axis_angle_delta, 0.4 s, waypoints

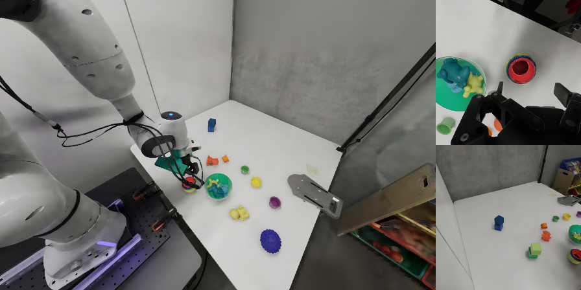R 368 6 147, 0 0 -100, -36 93 0, 87. Camera 185 -383 734, 53 49 -69, 69 -72 2

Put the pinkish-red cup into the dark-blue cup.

done
